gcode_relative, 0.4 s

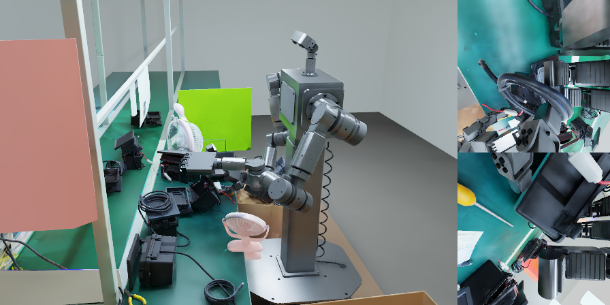R 412 -64 82, 81 -4 -59, -59 -4 -81, 69, tips -59 -53 144, -85 -143 146, -47 -137 137, -6 -90 64. L 474 97 202, -18 -62 -76, 96 4 -27, 0, tips -59 95 115, -56 113 112, -22 96 87, -11 105 33. Camera 529 1772 906, -10 -93 -34, -99 11 0

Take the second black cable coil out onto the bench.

T1 G91 G1 X0.0 Y0.0 Z0.0 A0.0 B0.0 C0.0 S19.2
T2 G91 G1 X-35.7 Y61.1 Z-29.8 A5.9 B6.4 C19.0 S0.0
